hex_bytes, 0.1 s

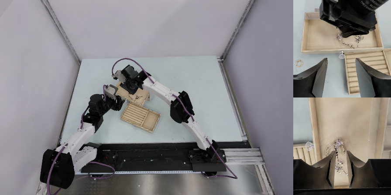R -128 857 562, -45 82 35, 47 -11 87, 20. L -183 814 482, 49 32 81, 86 -1 -51, 52. Camera 972, -3 86 51, 100 3 0

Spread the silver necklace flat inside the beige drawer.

7F17FC811800800800C3C80080080080080080066D
